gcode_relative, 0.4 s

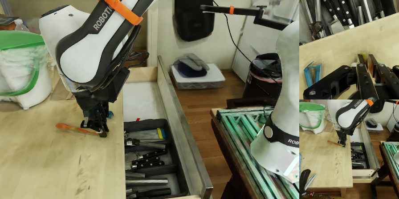R 522 -72 14, -17 6 -98, 29 96 0, 13. Camera 422 370 459, -7 -80 -60, -100 9 0

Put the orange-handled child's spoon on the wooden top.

G91 G1 X-1.4 Y-0.8 Z16.4 A0.0 B0.1 C0.1 S29.6
